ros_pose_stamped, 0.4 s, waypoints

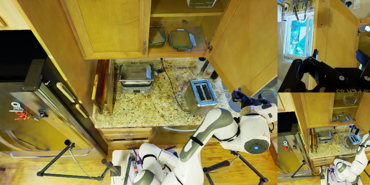R -416 -223 715, -43 -83 -36, 89 -44 -7, 83. Camera 126 175 1414, -1 -51 -86, -100 3 0
pose: {position: {x: -0.4164, y: -0.2232, z: 0.7149}, orientation: {x: 0.691, y: 0.451, z: -0.494, w: 0.275}}
gripper: {position: 0.0832}

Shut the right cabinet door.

pose: {position: {x: -0.5063, y: -0.2208, z: 0.7149}, orientation: {x: 0.635, y: 0.481, z: -0.482, w: 0.366}}
